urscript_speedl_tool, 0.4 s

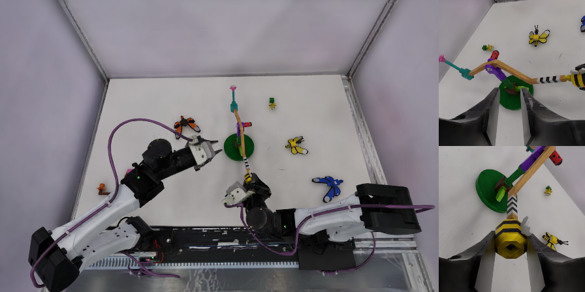R 75 828 322, -32 15 93, 69 -64 34, 34. L -30 701 379, 87 12 48, 41 36 -84, 24. Camera 968, -3 88 48, 100 3 0

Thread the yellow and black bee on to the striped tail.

speedl(in_tool([0.000, 0.001, 0.001, 0.00, 0.00, 0.00]), a=5) # right
rq_move(255) # right
speedl(in_tool([0.000, 0.000, 0.000, 0.00, 0.00, 0.00]), a=5) # left
rq_move(189) # left
